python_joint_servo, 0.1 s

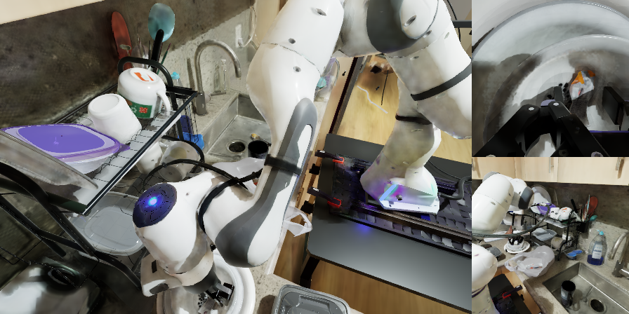R joints 21 46 30 -99 -18 131 -28, 400 493 188, -19 0 -98, -98 9 19, 46. Camera 291 636 797, 25 -68 -69, -94 -34 0
arm.servo_j([0.370, 0.810, 0.532, -1.721, -0.319, 2.295, -0.482])
arm.gripper.move(0.046)

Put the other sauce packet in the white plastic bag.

arm.servo_j([0.374, 0.826, 0.528, -1.710, -0.316, 2.309, -0.476])
